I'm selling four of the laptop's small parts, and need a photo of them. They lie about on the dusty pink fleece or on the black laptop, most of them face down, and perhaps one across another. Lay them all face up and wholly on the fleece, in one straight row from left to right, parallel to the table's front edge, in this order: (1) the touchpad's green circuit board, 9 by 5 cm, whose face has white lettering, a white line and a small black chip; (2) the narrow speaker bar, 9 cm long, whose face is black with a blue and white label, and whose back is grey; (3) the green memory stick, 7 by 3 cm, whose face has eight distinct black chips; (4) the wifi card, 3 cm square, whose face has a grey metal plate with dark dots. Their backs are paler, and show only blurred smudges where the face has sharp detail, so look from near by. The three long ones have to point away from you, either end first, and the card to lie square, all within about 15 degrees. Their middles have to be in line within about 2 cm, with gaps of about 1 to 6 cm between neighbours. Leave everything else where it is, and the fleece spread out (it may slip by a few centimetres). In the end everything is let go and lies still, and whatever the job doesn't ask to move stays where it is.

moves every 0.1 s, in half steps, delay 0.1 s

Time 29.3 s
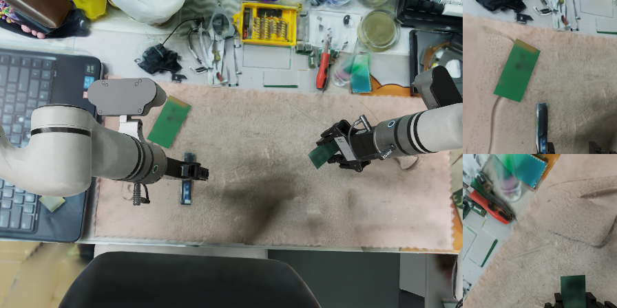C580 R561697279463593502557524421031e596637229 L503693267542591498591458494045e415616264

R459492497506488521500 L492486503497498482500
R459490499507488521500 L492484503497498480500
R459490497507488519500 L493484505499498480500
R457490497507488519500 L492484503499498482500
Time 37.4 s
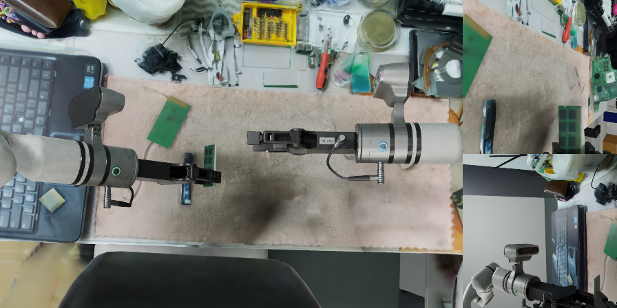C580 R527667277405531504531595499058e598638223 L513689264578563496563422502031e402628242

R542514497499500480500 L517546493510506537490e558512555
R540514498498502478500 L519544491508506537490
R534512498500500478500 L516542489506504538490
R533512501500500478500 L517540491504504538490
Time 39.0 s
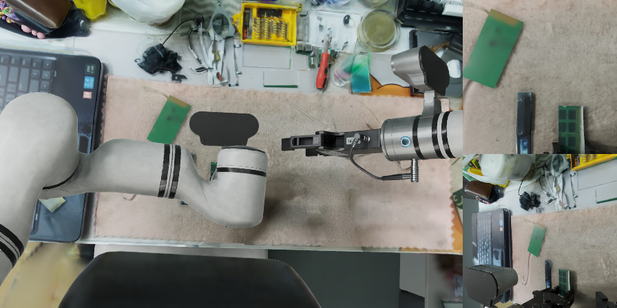C580 R544673276436577503577564496058e610624226 L516712261499600500600501496031e465620265

R510504500500500486500 L500510502
R506500501501498494500 L500506500e501486508
Le501486508
hold
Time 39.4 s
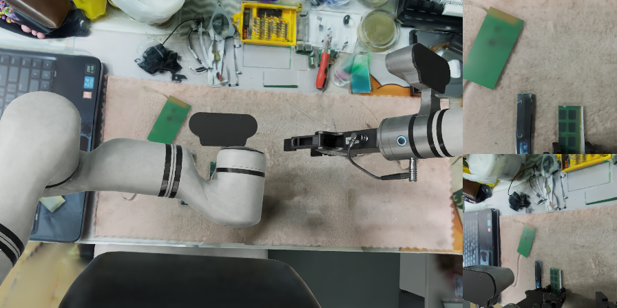C580 R545673276441581503580559496058e610623227 L516714261500600500600500496031e465620266

hold
hold
R490498502501500504500 L500500502500500500529
R478496502499500508500 L500498502500500500529
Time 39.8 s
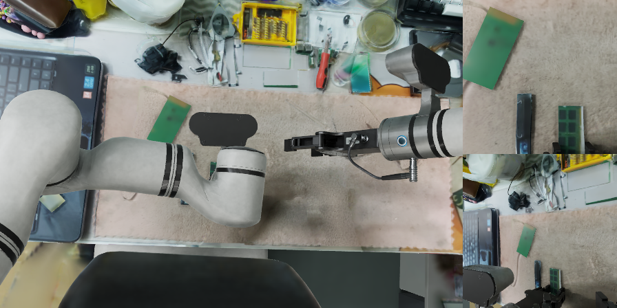C580 R545673276441580503580559497058e610623227 L516714261499600500600501496033e465619266

R472492501500500510500 L500498502500500500525
R472492501500500512500 L514500502501500494509e504480510
R500500500500500500500 L500500500500500500500
R500500500500500500500 L500500500500500500500
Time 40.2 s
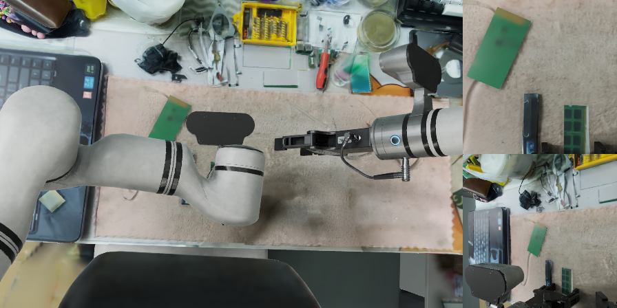C580 R541672276436577502577564497058e609624227 L515713261498600500600502496058e465617267

hold
R494498499
hold
Le497510496
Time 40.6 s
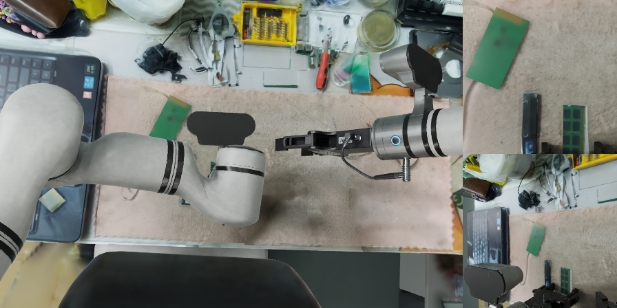C580 R541672276437577502577563497058e609625227 L515713261498600500600502496058e465616268

R477494498500500510500 L500478500
R459488495501500520500 L500458498e501466516
R450486492500502524500 L491450506500506500500e492456524
R450488492500502524500 L481454517500512500500
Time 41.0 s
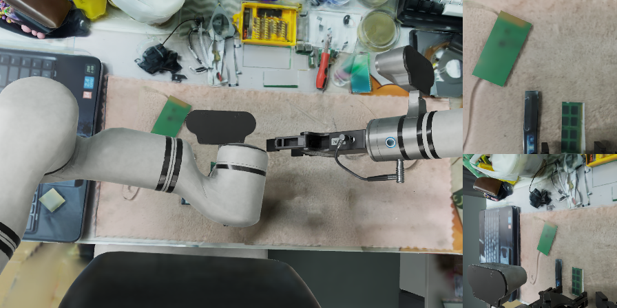C580 R535670275429570503570571498058e607628225 L514707261498600500600502495058e463613270

R450486494500500524500 L467464524500510500500
R452486494500502522500 L462474527500510498500
R454486493500502522500 L456484527500510500500
R454488493500500524500 L454488530500508500500
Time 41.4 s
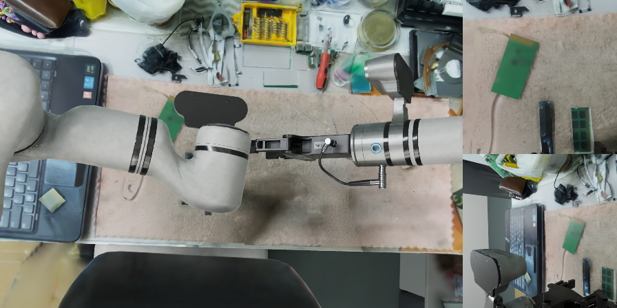C580 R526667274419558503558581498058e603633222 L507702266499600500599501487058e456608273

R459488495500502524500 L454492528500510500500
R460490492500502524500 L454494528500510500500
R466490493500502524500 L456496525500510500500
R471492495498500523500 L456498525500510498500
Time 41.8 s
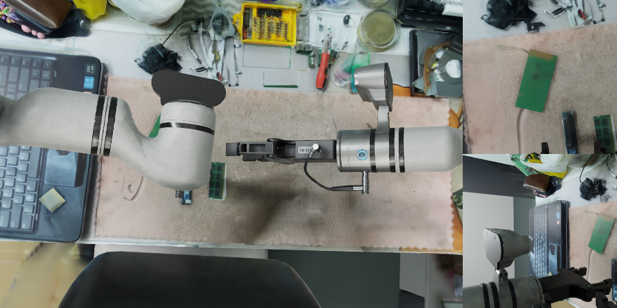C580 R518665273410544504544590499058e598638219 L498700271499600500598501479058e447606275

R477492496500500522500 L463500522500510498500
R479494495500500524500 L469500519500510500500
R483494497498502525500 L478500514500512500500
R485494496498502523500 L482500511500512500500
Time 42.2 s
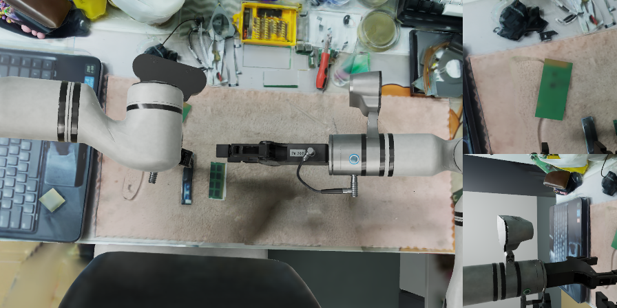C580 R514664272404529504529596500058e594642217 L491700276499600501596501471058e440605276

R485494496500500522500 L485500508498512498500
R486494498500500524500 L487500506498510498500
R486492498498500525500 L487500508500508500500
R486492498500500522500 L487500508500510500500
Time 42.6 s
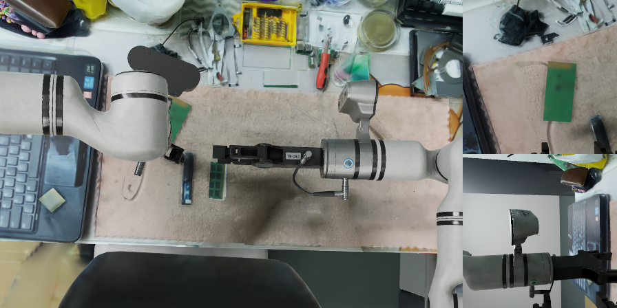C580 R512663272401514504514599500058e589644217 L488700277499600500593500464058e437604276

R490494500500500514500 L492500503500508500500
R492494499498500514500 L492500503500506500500
R490494500499500518500 L491500506500510498500
R491496497498500514500 L491500506500508498500
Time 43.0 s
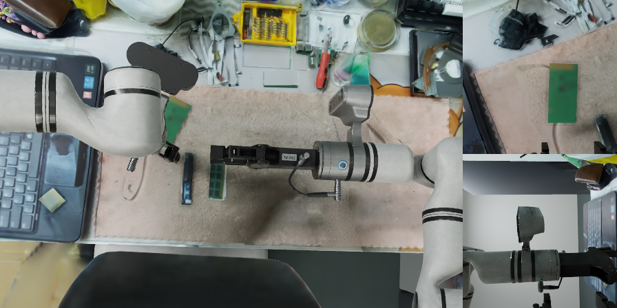C580 R510663271400502504502600500058e586646218 L487700279500600500591500458058e436604276

R494496499499500506500 L496500501
hold
hold
hold
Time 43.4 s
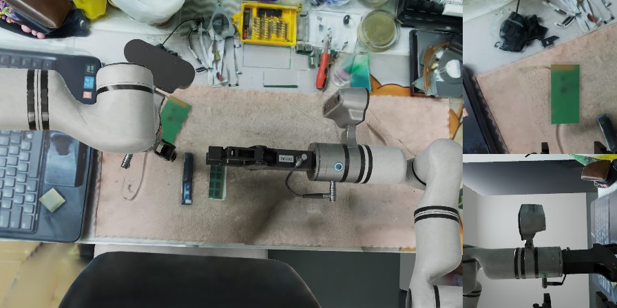C580 R509662271400500504500600500058e585646219 L486700279500600500590500457058e435604276

L511508516
L520514533
L525518542
L529520540
L526520536
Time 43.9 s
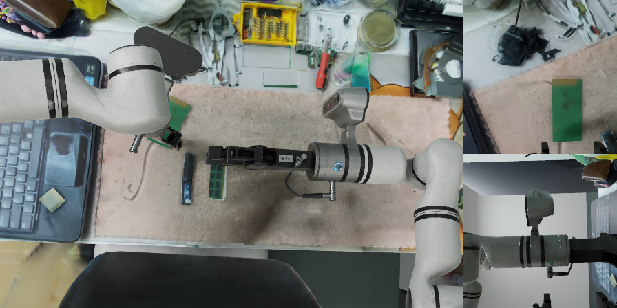C580 R509662271400499504499600500058e585646219 L489704287500600500590500457058e439606276

L524520533
L513512518
L510510511
L510514513
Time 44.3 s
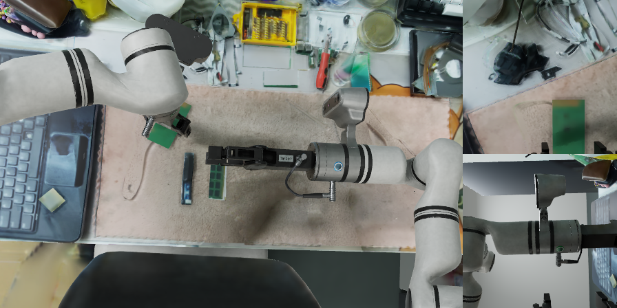C580 R509662271400499504499600500058e585646219 L492707291500600500590500457058e444608275

L510516513
L510514509
L507514503
L504514501
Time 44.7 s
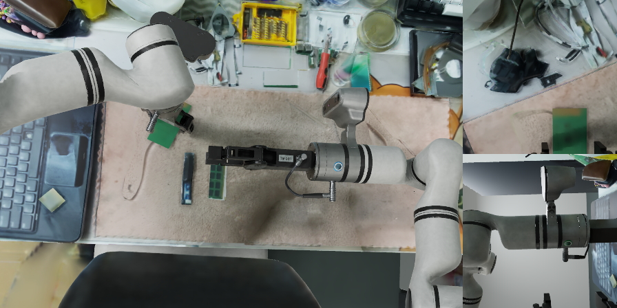C580 R509662271400499504499600500058e585646219 L494710293500600500590500457058e446609275

L502510500
L498510502
L498512500
L498512500
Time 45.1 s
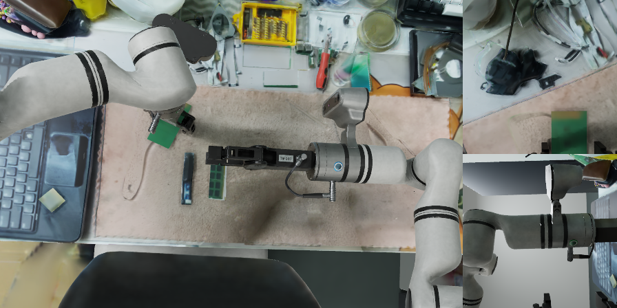C580 R509662271400499504499600500058e585646219 L494712293500600500590500457058e447610274

L500508500
L500506502
L500506500
L500506500
